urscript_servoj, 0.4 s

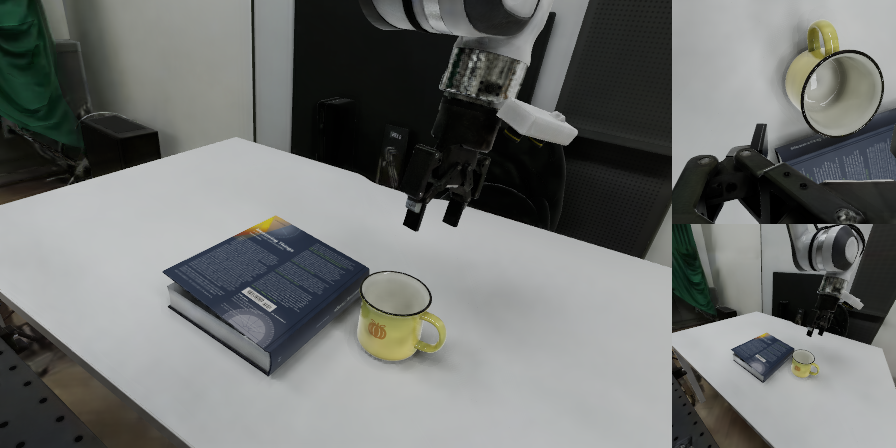R joints -17 34 1 -105 0 124 -91, 559 -165 167, -23 6 -97, -94 25 24, 84. Camera 75 -318 429, 75 46 -48, 56 -83 7
servoj([-0.3035, 0.5883, 0.0204, -1.8239, -0.0083, 2.1701, -1.5873])
rq_move(2)

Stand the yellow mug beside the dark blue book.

halt
